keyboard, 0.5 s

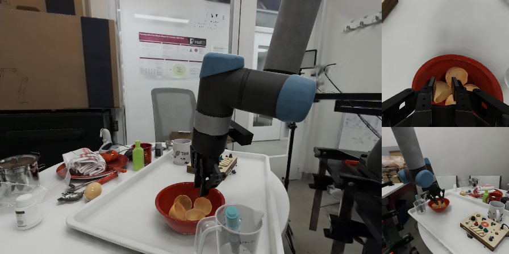R 28 223 420, -10 97 23, 39 25 -88, 25. Camera 307, 0 18 98, 100 -1 0

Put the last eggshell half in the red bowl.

> r27 w1 z48
